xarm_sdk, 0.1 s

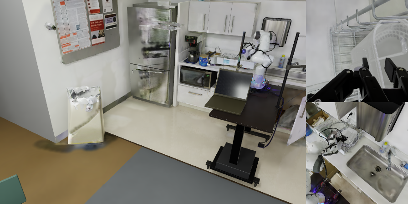R 722 225 171, 88 -21 -43, -41 10 -90, 32. Camera -3036 -241 1180, 76 45 -46, 51 -86 0
arm.set_servo_cartesian([722.4, 225.3, 171.2, -115.2, 0.1, -103.6])
arm.set_gripper_position(311)

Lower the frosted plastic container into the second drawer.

arm.set_servo_cartesian([721.5, 227.2, 173.3, -115.0, 0.2, -103.5])
arm.set_gripper_position(307)
